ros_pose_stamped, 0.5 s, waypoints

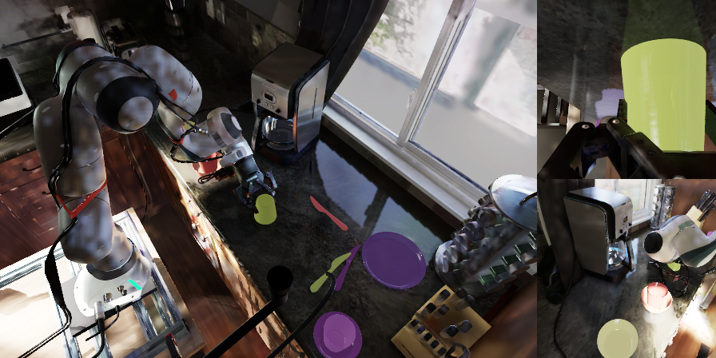R 454 -90 49, 0 -81 -59, 100 0 0, 66. Camera 107 -614 915, 37 54 -76, 82 -57 0
pose: {position: {x: 0.4540, y: -0.0901, z: 0.0492}, orientation: {x: 0.631, y: 0.630, z: -0.319, w: 0.320}}
gripper: {position: 0.0661}

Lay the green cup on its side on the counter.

pose: {position: {x: 0.4503, y: -0.0897, z: 0.0464}, orientation: {x: 0.632, y: 0.633, z: -0.316, w: 0.316}}
gripper: {position: 0.0253}
